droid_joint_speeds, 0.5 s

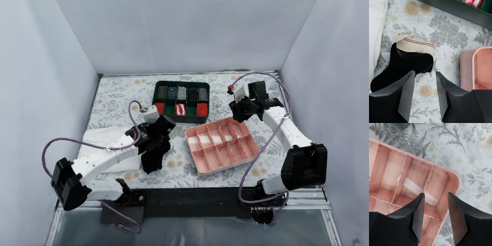R joints 9 83 65 -36 -16 -26, 347 -217 160, 51 36 -78, 63 -77 5, 33. L joints -49 71 56 -45 -35 -56, 244 140 164, 70 7 -71, 24 -96 14, 33. Camera -174 8 967, 51 3 -86, 0 -100 -3

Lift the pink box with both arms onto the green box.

[-0.21, -0.22, -0.23, 0.08, -0.06, 0.18, 0.64, -0.32, 0.37, 0.29, -0.16, -0.12, -0.38, 0.64]
